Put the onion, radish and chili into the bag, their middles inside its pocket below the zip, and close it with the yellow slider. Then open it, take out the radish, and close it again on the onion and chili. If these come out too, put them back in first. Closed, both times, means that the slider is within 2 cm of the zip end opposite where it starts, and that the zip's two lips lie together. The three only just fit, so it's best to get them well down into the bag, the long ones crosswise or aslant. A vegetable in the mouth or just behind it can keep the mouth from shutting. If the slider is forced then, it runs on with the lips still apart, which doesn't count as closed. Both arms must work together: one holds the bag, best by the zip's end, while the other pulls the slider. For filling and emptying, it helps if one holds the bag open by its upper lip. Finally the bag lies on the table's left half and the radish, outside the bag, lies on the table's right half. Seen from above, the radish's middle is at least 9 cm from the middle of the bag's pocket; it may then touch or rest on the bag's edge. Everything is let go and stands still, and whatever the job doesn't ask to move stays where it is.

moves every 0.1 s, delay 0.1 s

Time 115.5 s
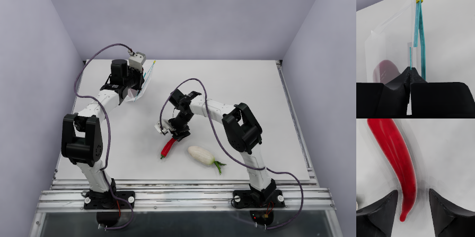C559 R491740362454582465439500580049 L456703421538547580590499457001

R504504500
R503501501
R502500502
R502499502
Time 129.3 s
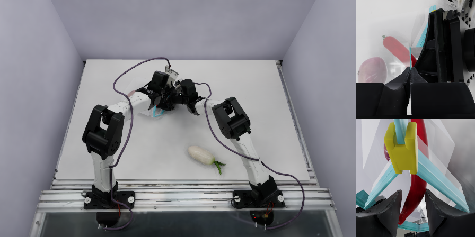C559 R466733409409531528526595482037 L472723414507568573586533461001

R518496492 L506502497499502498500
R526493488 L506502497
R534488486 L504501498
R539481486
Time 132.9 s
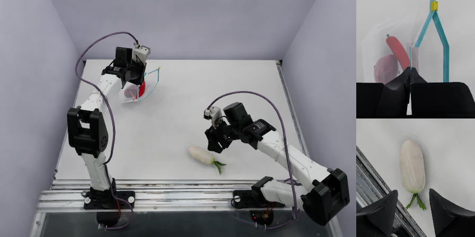C559 R530711342442578523557518580050 L456702421532567567590499457001

R522510477502495488500
R521511480500496489500
R520512478500496489500
R519510479500496490500
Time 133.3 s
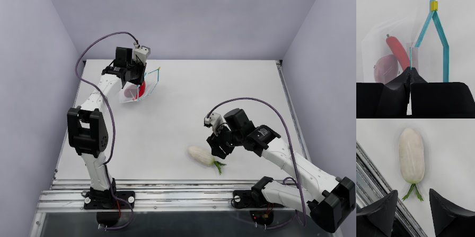C559 R534711338447581526554508584050 L456702421532567567590499457001

R518510480500496490500
R518510481500496490500
R518511482500496490500
R518511483499497491500
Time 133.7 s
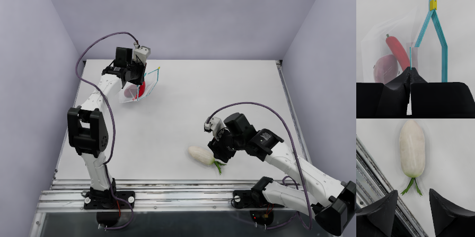C559 R535710335450582527550502586050 L456703421532567567590499457001

R516511486498498492500
R514511488497499493500
R513511489497499494500
R512511489496499495500
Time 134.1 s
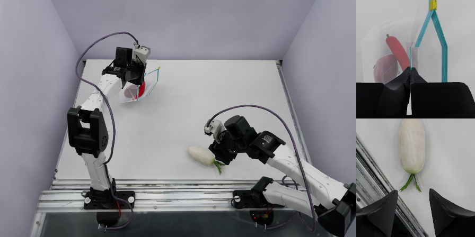C559 R536710334451582528550500587050 L456703421532567567590499457001

R511511489496499495500
R511510490496499495500
R510509491497499496500
R507505494498499497500
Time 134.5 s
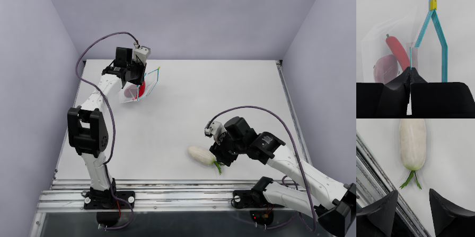C559 R538712332453584527549500587050 L456703421532567567590499457001

R504502497
hold
hold
R499499502
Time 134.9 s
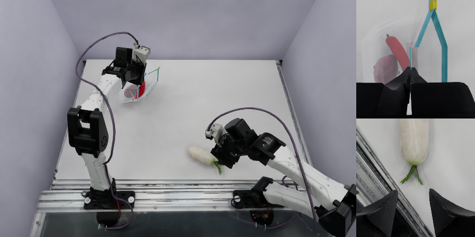C559 R540713331455586525548500587050 L456703421532567567590499457001

R499499502
R498499502
R498499501
R498499501
R499498502
R498499501
R498499501
R498513501501501501500
R497528501501502501500
R497539501
R496540501
